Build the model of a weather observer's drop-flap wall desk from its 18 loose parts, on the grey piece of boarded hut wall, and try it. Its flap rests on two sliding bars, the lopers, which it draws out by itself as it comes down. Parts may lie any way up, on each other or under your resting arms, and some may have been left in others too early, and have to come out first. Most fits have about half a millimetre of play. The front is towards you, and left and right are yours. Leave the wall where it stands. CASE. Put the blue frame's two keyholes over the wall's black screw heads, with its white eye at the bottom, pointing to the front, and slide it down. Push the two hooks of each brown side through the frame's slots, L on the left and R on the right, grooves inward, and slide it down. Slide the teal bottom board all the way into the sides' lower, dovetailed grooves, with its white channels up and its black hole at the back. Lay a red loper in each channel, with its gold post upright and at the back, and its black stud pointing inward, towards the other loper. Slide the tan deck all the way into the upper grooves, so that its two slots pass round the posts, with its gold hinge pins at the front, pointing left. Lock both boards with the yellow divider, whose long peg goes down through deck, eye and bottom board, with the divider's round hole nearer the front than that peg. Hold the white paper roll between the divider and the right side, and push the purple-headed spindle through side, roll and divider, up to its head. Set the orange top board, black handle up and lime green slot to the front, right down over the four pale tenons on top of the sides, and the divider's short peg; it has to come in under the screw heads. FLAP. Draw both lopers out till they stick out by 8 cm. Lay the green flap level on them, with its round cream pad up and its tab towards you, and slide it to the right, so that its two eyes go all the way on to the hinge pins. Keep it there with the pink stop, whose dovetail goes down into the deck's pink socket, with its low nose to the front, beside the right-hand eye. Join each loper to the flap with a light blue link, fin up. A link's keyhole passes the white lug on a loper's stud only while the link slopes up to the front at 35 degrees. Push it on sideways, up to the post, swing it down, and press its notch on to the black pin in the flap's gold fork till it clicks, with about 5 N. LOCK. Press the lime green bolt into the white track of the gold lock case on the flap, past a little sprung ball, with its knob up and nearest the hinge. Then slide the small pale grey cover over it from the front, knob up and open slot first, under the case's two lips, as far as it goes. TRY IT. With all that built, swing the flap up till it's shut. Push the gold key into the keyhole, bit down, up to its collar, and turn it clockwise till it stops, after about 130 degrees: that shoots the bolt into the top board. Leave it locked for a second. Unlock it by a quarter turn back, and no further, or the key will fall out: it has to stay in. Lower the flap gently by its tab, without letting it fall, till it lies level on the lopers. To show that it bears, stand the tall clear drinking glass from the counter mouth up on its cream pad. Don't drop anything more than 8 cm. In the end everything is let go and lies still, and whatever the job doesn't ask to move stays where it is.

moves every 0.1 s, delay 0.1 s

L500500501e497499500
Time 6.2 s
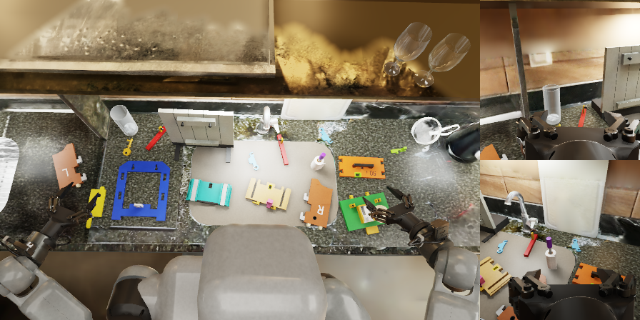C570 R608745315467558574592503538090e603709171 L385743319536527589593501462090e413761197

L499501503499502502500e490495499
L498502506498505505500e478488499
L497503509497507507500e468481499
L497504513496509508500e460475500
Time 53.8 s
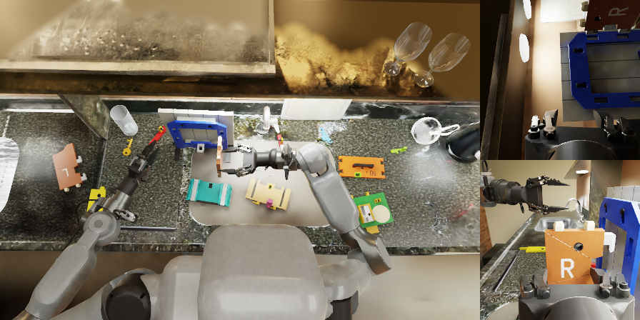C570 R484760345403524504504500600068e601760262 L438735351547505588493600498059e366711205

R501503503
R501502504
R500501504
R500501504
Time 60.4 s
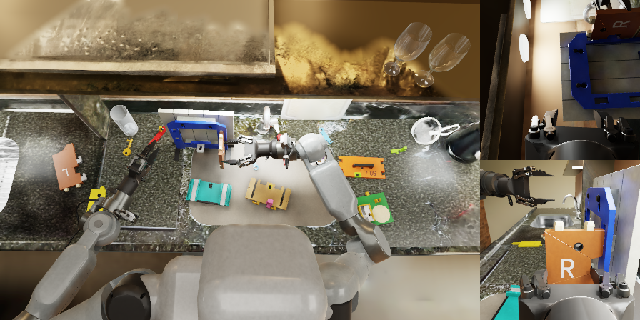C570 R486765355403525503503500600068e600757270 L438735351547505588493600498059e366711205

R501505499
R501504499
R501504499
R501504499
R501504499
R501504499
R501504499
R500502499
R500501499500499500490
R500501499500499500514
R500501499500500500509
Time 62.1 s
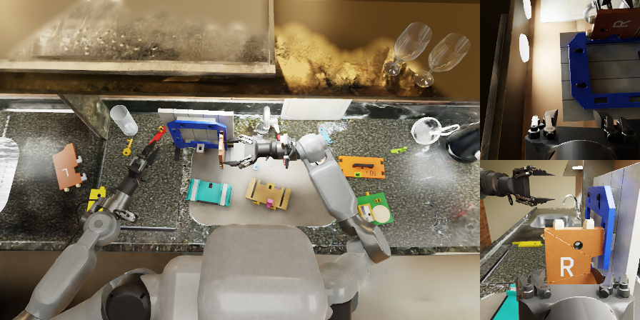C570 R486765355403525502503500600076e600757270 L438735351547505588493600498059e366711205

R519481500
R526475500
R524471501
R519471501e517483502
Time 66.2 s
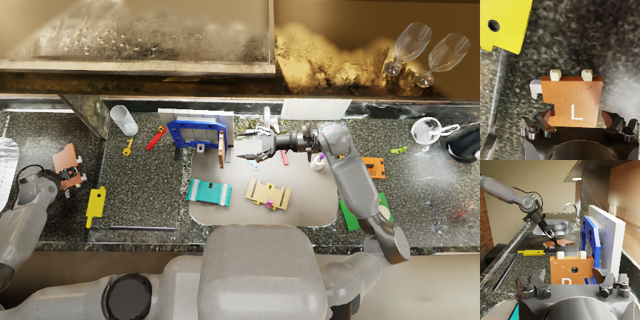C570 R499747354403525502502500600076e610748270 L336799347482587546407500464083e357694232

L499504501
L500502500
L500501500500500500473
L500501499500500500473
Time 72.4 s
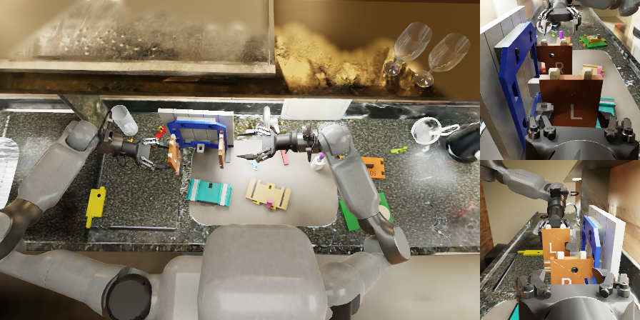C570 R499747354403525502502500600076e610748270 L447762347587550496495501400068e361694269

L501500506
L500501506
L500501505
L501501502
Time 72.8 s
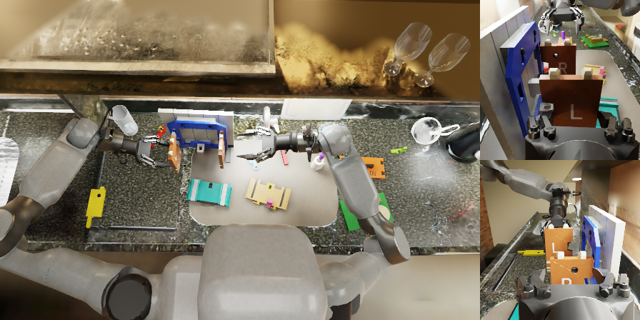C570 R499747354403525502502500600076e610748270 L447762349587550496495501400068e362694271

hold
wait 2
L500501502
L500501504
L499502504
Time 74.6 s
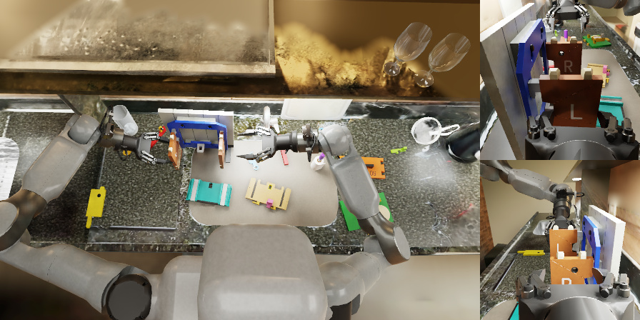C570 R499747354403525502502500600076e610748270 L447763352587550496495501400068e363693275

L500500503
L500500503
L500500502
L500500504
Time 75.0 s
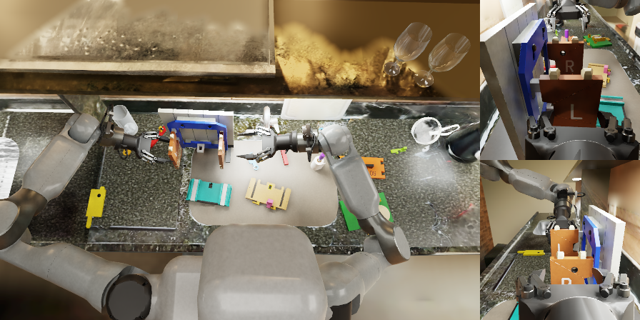C570 R499747354403525502502500600076e610748270 L447763353587550496495501400068e363693276

L500499505
L501500505
L501500506
L501499505
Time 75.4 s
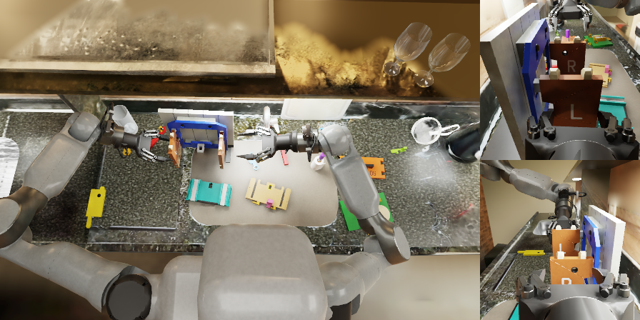C570 R499747354403525502502500600076e610748270 L447763354587550496495501400068e364693277

L501499504
L500500503
L500500503
L500500503
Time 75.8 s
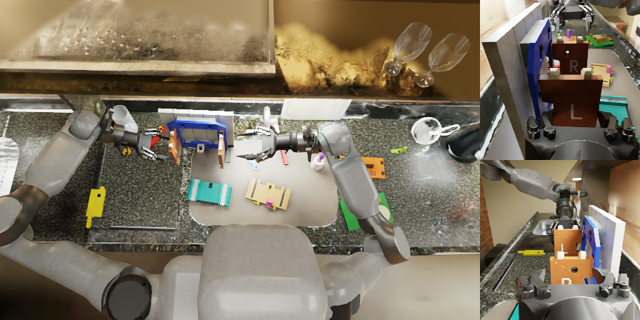C570 R499747354403525502502500600076e610748270 L447763356587550496495501400068e364693278

L500500502
L500500502
L501500503
L501499502e502496504
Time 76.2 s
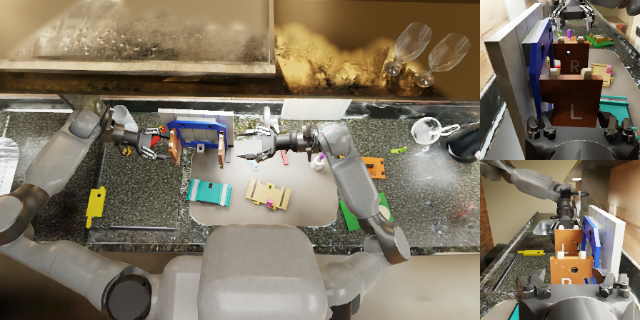C570 R499747354403525502502500600076e610748270 L447763356587550496495500400068e365693278

L500499502e502495503
L500500502
L500500502
L501499502
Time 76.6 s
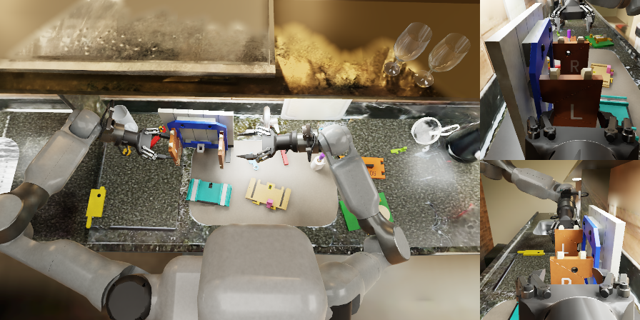C570 R499747354403525502502500600076e610748270 L447763356587550496495500400068e365692279

L500500502
hold
hold
L500500500
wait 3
L500501501
L499501502
L499502502
L499502501
L499503501
L499503502
L499503502
L499504501
L499506501
L499508501
L500500500
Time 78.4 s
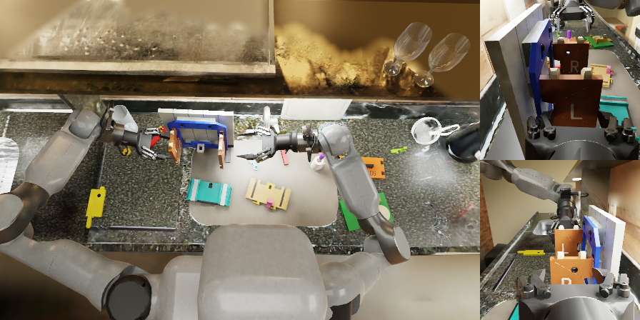C570 R499747354403525502502500600076e610748270 L447763356587549496494501400068e365692279

L500500500500500500490
hold
hold
hold
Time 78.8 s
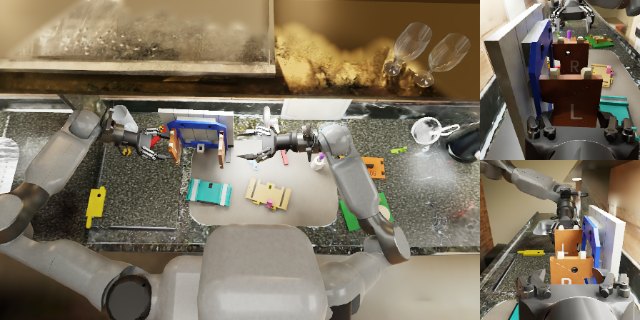C570 R499747354403525502502500600076e610748270 L447763356587549496495501400068e365692279

hold
L500499500
L500496500
L500496500
L500497499
L500498499
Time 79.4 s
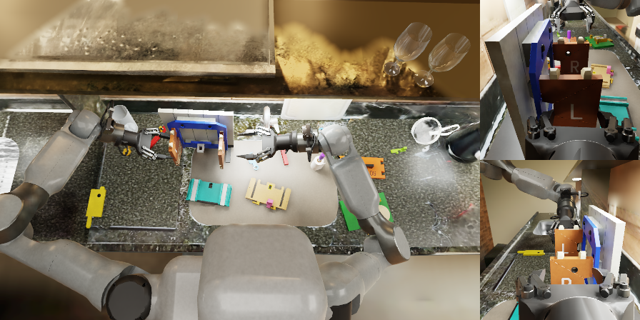C570 R499747354403525502502500600076e610748270 L447763356587549496495500400068e365692279

L500498499
L500498499
L500498499
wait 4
L501500501
L501500502
L500501502
L500501503
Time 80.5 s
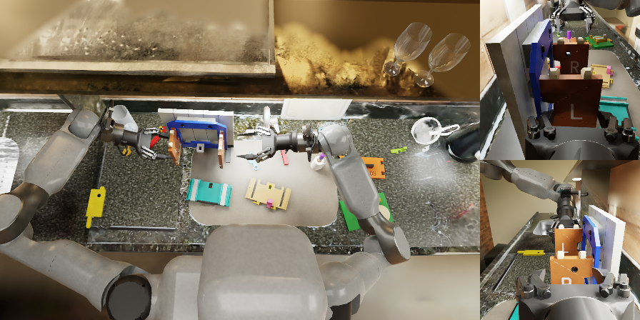C570 R499747354403525502502500600076e610748270 L447762356587549495494501400068e365692279

L501501503
L501501503
L501501502
L501501502
L501501503
L501501503
L501501502
L501501502
L501502502
L500503501
L500503501
L500504501
L500504501
L500504501
L500505501
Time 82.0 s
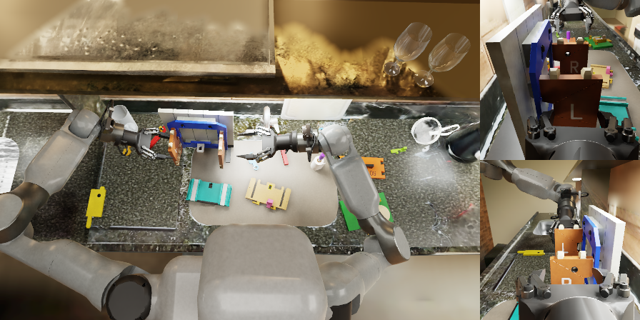C570 R499747354403525502502500600076e610748270 L447762356587549495494501400068e365692279

L500506501
L499508501
L499509500
L499509500
L499510500
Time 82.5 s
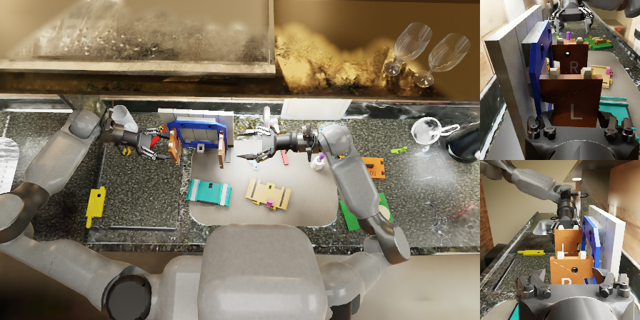C570 R499747354403525502502500600076e610748270 L447763356588548495494501400068e365692279

L499511500
L499511500
L500500500500500500490
hold
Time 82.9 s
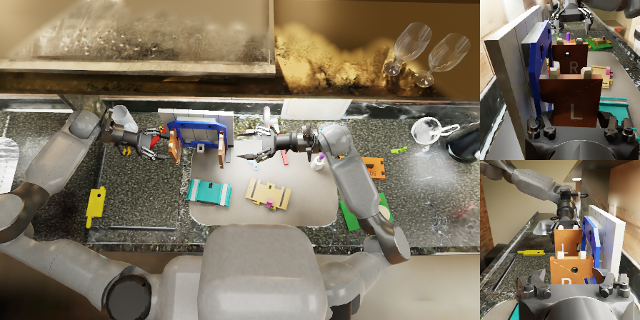C570 R499747354403525502502500600076e610748270 L447763356588548495494501400068e365693279

hold
L500502500
L500500500
L500498500
L500497500
L500498500
L500498500500499500490
hold
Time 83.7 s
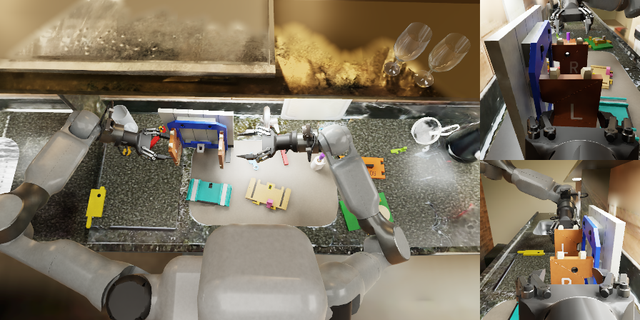C570 R499747354403525502502500600076e610748270 L447762356588548495494501400068e365692279

hold
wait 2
L500500502
L500500503
L499501504
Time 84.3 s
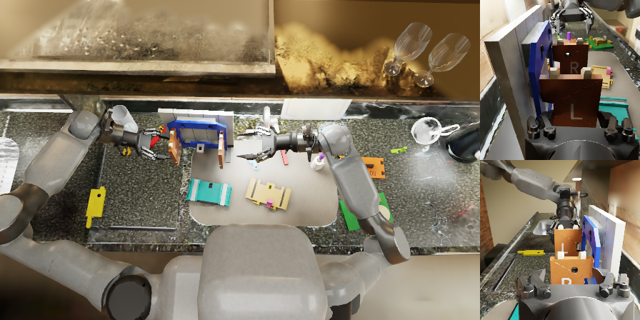C570 R499747354403525502502500600076e610748270 L447762356587548496495501400068e365692279

L499501504
L499501504
L500501503
L500501503
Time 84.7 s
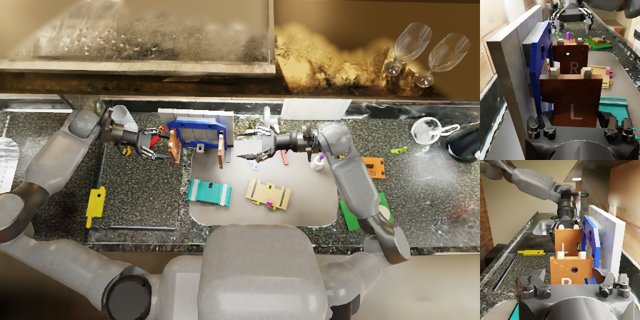C570 R499747354403525502502500600076e610748270 L447762356588548495494501400068e365692279

L500501503
L500501503
L500501503
L500501503
L500501503
L500501502
L500502501
L500502501
L499503501
L499503501
L499504501
L499504501
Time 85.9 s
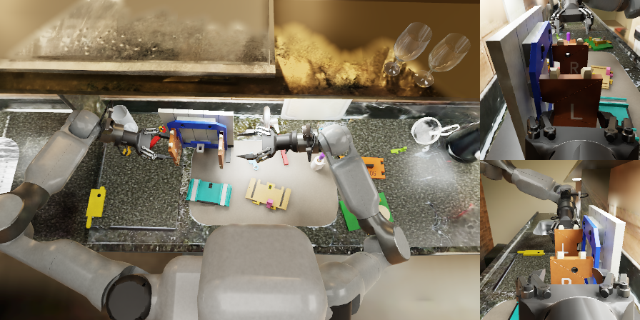C570 R499747354403525502502500600076e610748270 L447762356588548495494501400068e365692279

L499505501
L499507501
L498508501
L498509501
L498510501
L498511500
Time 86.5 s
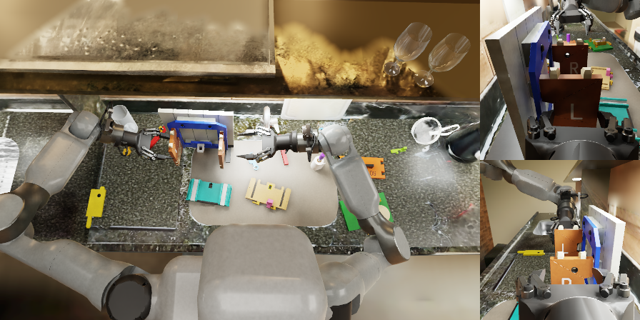C570 R499747354403525502502500600076e610748270 L447763356588547495494501400068e365693279

L498511500
L498512500e502497505
L498513500e502497505
L497510499
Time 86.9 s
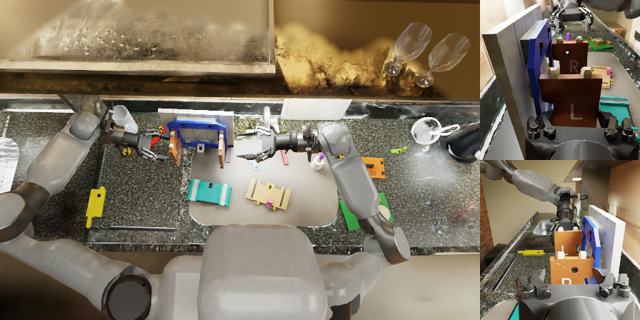C570 R499747354403525502502500600076e610748270 L447764356588547496494502400068e365692280

L497509499
L497508499
L497508499
L497509499
L497508499
L497508499
L497508499
L497508499
L497506500499500501490
L497503501
L497504501
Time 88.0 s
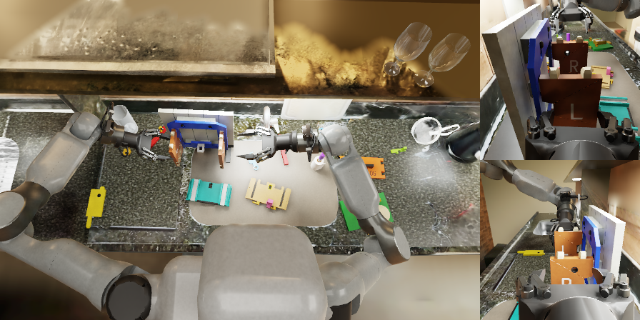C570 R499747354403525502502500600076e610748270 L447764356588547495494502400068e365692280

L497506500
L497507500
L497508499
L497509499
L497509499
L497509499
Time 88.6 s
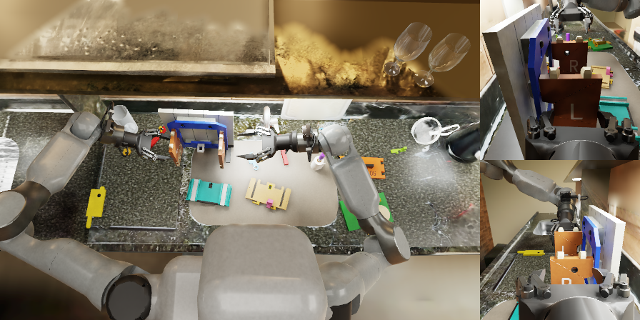C570 R499747354403525502502500600076e610748270 L447764356588546495494502400068e366692280

L497509499
L497509499
L497509499
L497509499
L497509499
L497509499
L497509499
L498506499
L498504499499500500490
L498502500
L499499500
L499497500
L500495500
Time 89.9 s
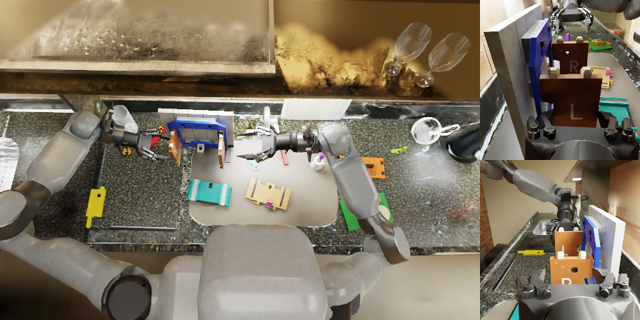C570 R499747354403525502502500600076e610748270 L447764356589546495494501400068e366692281

L500496500
L500497500
L500497500
L500498500
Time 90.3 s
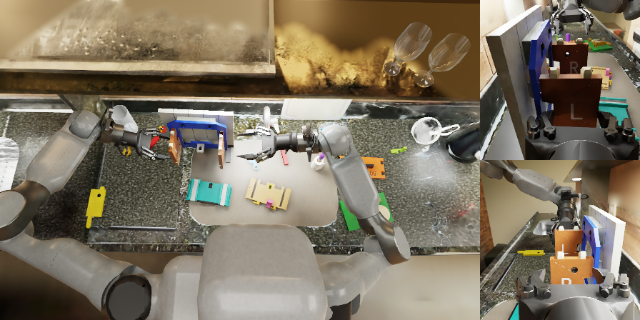C570 R499747354403525502502500600076e610748270 L447763356588547495494501400068e366692280

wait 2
L500500500
hold
L500501500
L500502500
L500503500
L499503500501499499490
L499505500
L499507500
L499508500
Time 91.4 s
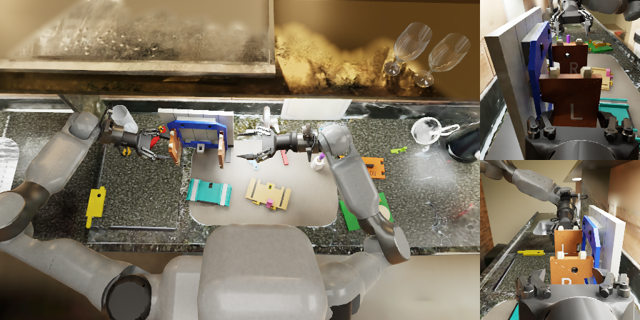C570 R499747354403525502502500600076e610748270 L447763356589545495494502400068e365692280

L498507500
L500500500500500500490
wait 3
L499502500
L499503500
L499504500
L499505499
L498505499
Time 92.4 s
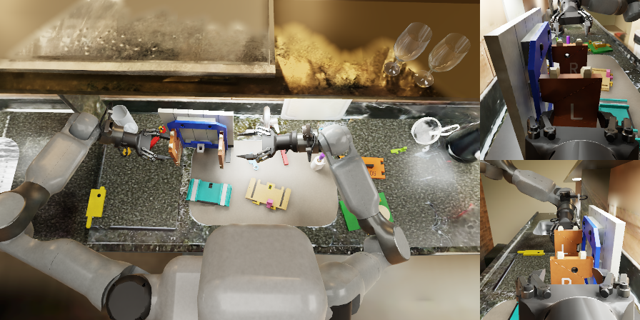C570 R499747354403525502502500600076e610748270 L447763356589545495494502400068e365692280

L498506499
L498507498
L497508498
L497509498
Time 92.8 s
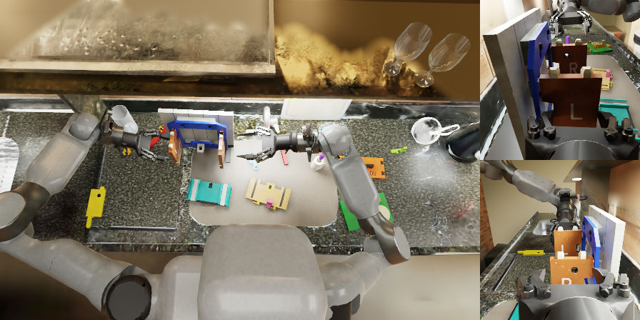C570 R499747354403525502502500600076e610748270 L447763356590544496494503400068e365692280

L497509497
L496511497
L496512497
L496513497
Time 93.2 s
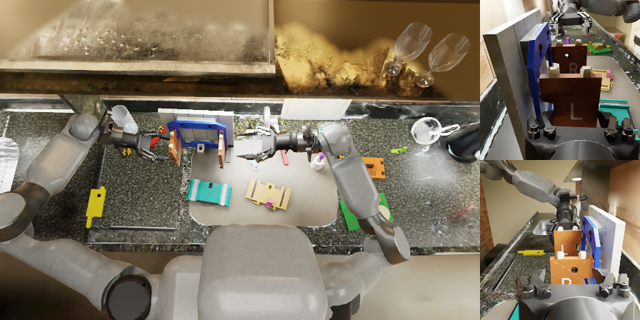C570 R499747354403525502502500600076e610748270 L447763356590543496494503400068e365693280

L496515497
L496515497
L500500500500500500490
hold
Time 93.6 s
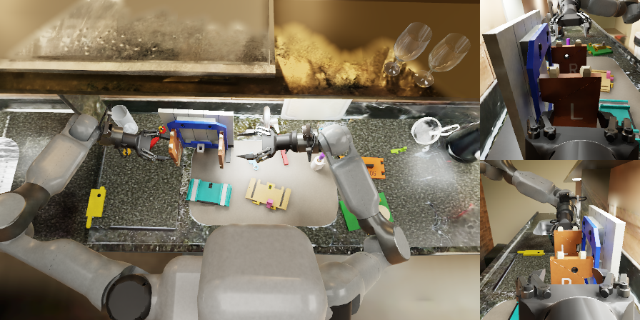C570 R499747354403525502502500600076e610748270 L447763356590543496494504400068e365693280

L499502499
L499503499
L499502500
L498501501
L497502501
L497502502
L498501502
L498501501
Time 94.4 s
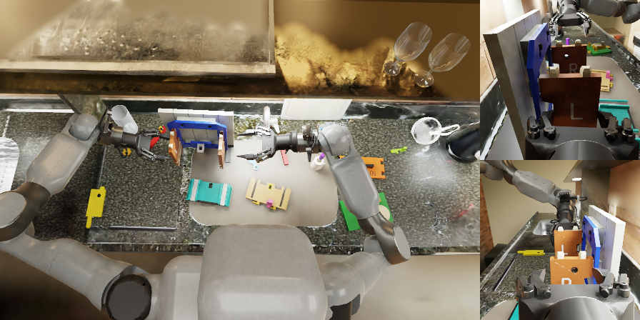C570 R499747354403525502502500600076e610748270 L447763356590543495493503400068e365693280

L498502501
L498502501
L498501501
L498501501
L498501501
L498501501
L499500502
L500499502499499501490
L499500502
L499500502499500500490
L499502501
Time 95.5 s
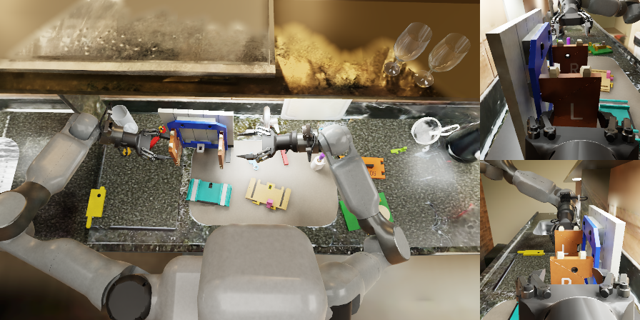C570 R499747354403525502502500600076e610748270 L447763356590543495494502400068e366693280

L499504501499499501490
L499505500
L498505500
L498507500
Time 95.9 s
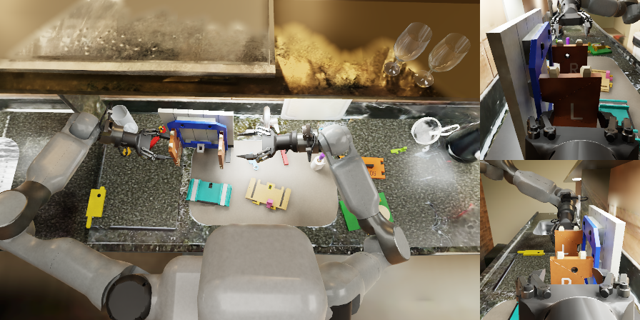C570 R499747354403525502502500600076e610748270 L447763356590543495493502400068e366693281

L498508499
L498509499499500501490
L498509498
L497509498
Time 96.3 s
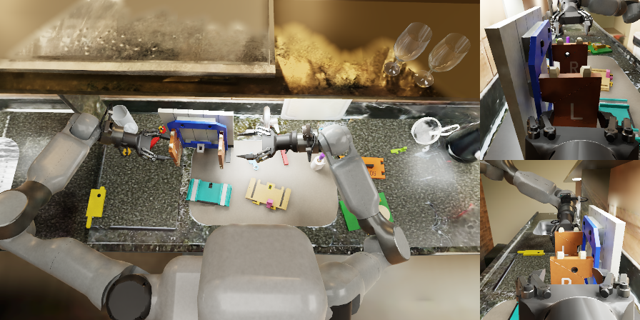C570 R499747354403525502502500600076e610748270 L447765356590543495493502400068e366693281

L498509497498500501490
L497509497e502496504
L497509497
L497509497
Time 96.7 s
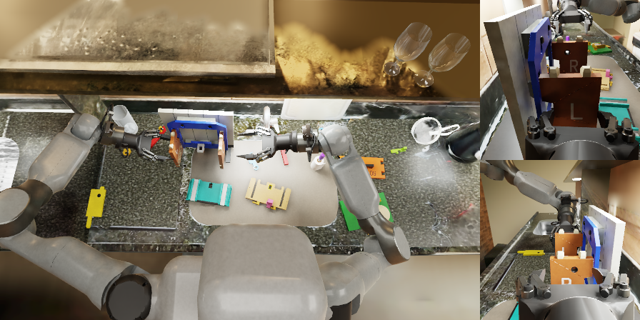C570 R499747354403525502502500600076e610748270 L447766356590543495493501400068e366693282

L497509497
L497508497
L497508497
L497508497
L497508497
L497508497
L497508497
L497508497
L497508497
L498506498
L499503499500500500490
L499503499500500500514
L499503499499500501509
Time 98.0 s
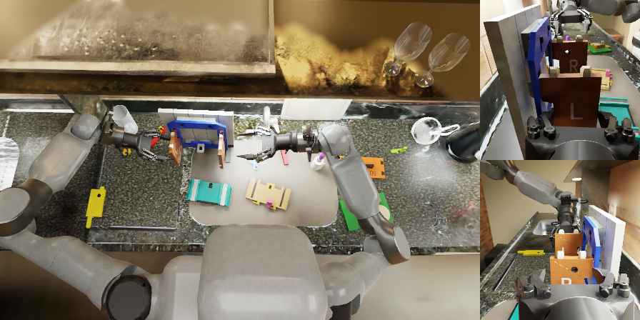C570 R499747354403525502502500600076e610748270 L447766356590543495493502400069e367692282

L499503498499500501506
L501503497
L501502497
L501502496
L496496497
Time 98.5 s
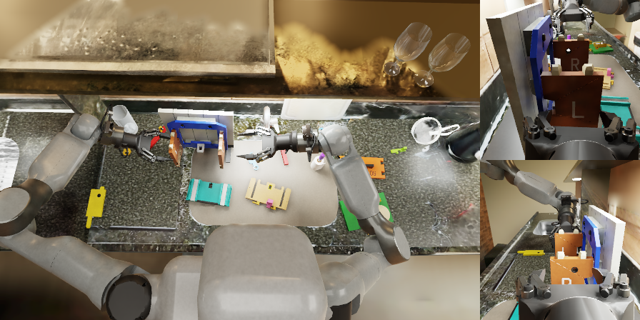C570 R499747354403525502502500600076e610748270 L447766357590543495494501400077e367692282

L491490499
L483479502
L476471504
L476475497
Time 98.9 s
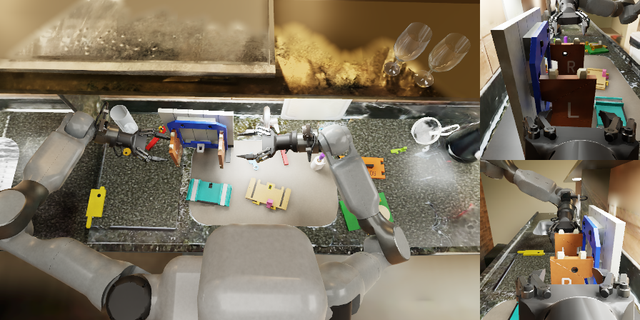C570 R499747354403525502502500600076e610748270 L442761355590544493492500400077e365691280

L480486489
L485493485
L493495491
L494496493
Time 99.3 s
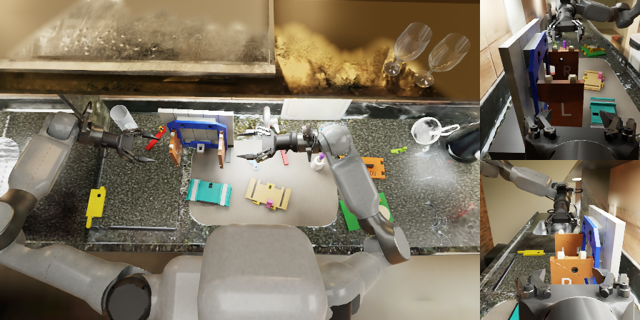C570 R499747354403525502502500600076e610748270 L434756352590543495494501400077e363690273

L493496492
L492497492
L494497493
L495497494
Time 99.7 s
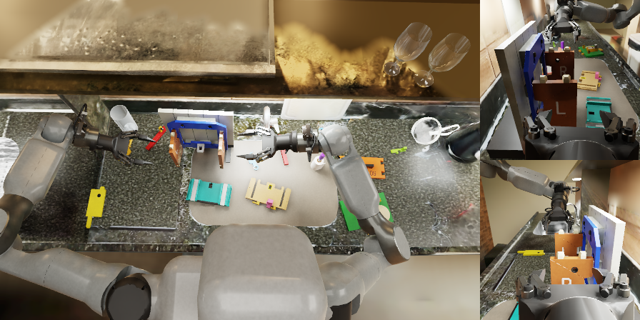C570 R499747354403525502502500600076e610748270 L432754349590543495493501400077e361690270

L496498496e499494497
L497498496e499494498
L497498496
L498498496
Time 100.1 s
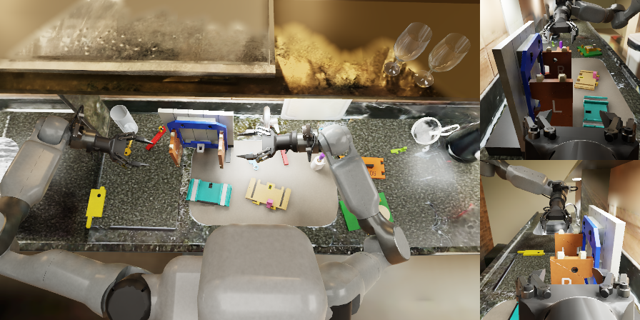C570 R499747354403525502502500600076e610748270 L430754348590544494493501400077e361688269

L497498496
L498499497
hold
hold
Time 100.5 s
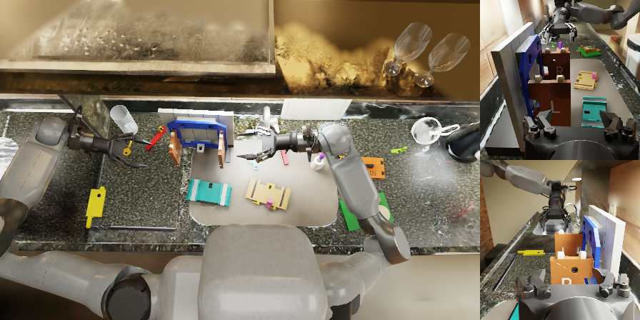C570 R499747354403525502502500600076e610748270 L429753347590543495494501400077e360689267

hold
L506510490497493501460
L513520482495485501460
L512515482496490500460
L516511484496491501469
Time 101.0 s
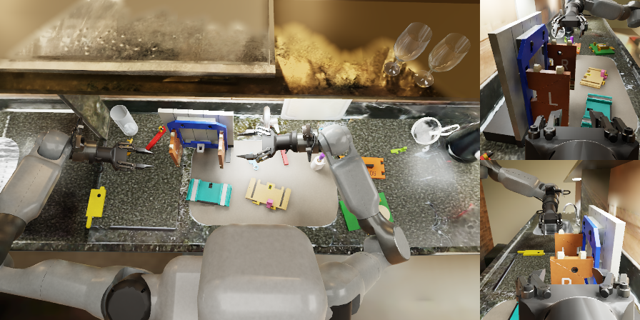C570 R499747354403525502502500600076e610748270 L431758343589545504507497400040e358691258

L518515487495485502480
L523518481493484502491
L526517482493485503500
L528514486493485505500
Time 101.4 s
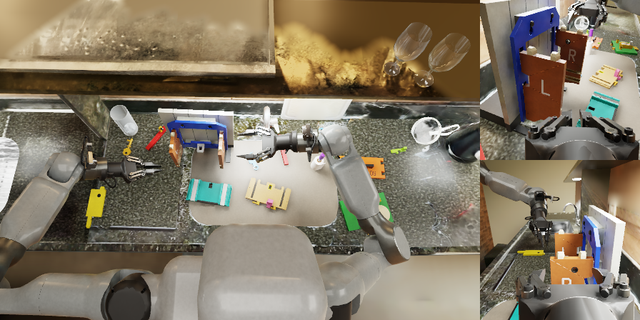C570 R499747354403525502502500600076e610748270 L438765339584550520529489405015e356694245

L528513487493485505500
L530511488493485505500
L531511488492485505500
L532509489493486506500
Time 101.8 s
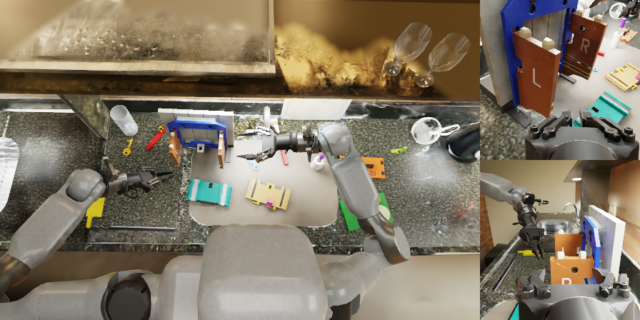C570 R499747354403525502502500600076e610748270 L447771336573559535553483417015e357696238

L532509490493486507500
L533508489493486507500
L533508488493486507500
L534508486493487508500
